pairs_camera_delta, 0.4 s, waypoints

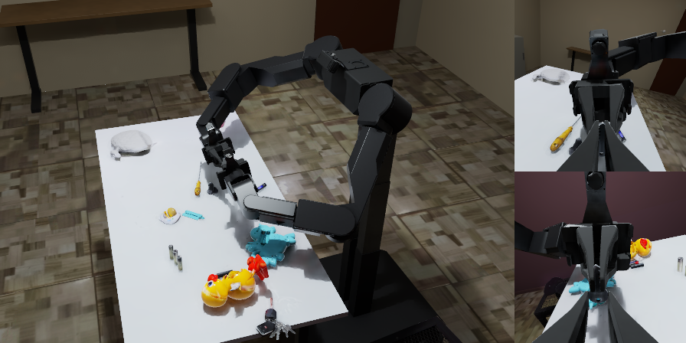R -100 -23 1853, 34 54 -77, -91 40 -13, 18. L -100 -33 1830, -35 -53 77, 91 -37 16, 5. Camera 1202, 0 -83 -56

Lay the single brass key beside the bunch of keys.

R: position x=-2 y=-1 z=+0 rotation rx=-0.5 ry=+0.3 rz=+0.3 grip=+12 | L: position x=+1 y=+0 z=-1 rotation rx=+0.2 ry=-0.2 rz=+0.0 grip=-5
